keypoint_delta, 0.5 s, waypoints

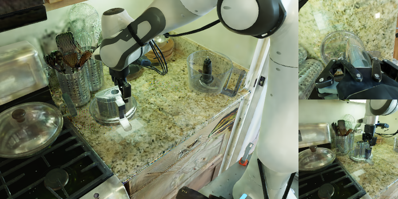R -109 666 774, 1 100 -1, 46 -2 -89, 65. Camera 797, 0 66 75, 100 0 0

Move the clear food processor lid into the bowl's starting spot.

R678495545512499466479502537
